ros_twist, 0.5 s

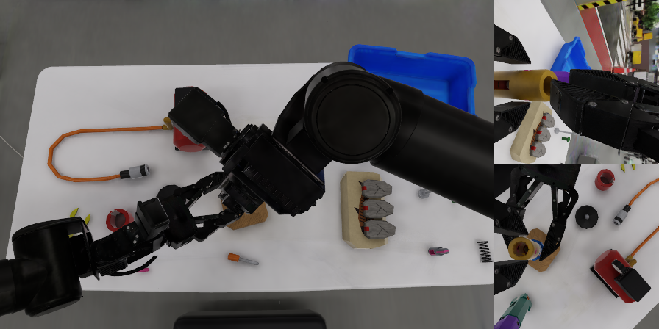R 426 18 285, 16 18 -97, 76 -64 1, 31. L 430 20 212, 48 -81 -32, -86 -51 0, 47. Camera 302 -1 849, 27 1 -96, 0 -100 -1

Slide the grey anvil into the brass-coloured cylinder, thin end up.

right_twist: {linear: {x: -0.075, y: -0.125, z: 0.012}, angular: {x: -0.11, y: -0.24, z: -0.13}}
right_gripper: {position: 0.031}
left_twist: {linear: {x: -0.060, y: 0.101, z: -0.053}, angular: {x: -0.08, y: -0.05, z: 0.01}}
left_gripper: {position: 0.060}
